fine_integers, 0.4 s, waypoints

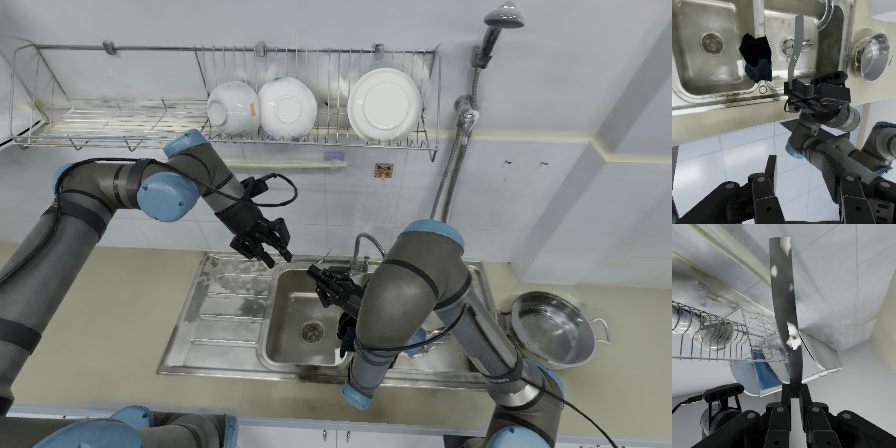R 388 49 423, 46 86 24, -34 42 -84, 11. L 340 114 536, -18 -50 -85, 3 -86 51, 45. Camera -104 -39 1162, 67 4 -75, 5 -100 0
38750,4859,42350,-11619,6387,224,1130,33990,11415,53633,25993,-272,-2502,4516

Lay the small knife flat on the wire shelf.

38497,5847,42150,-11104,6645,499,15,33952,11382,53624,26066,-321,-2460,4455
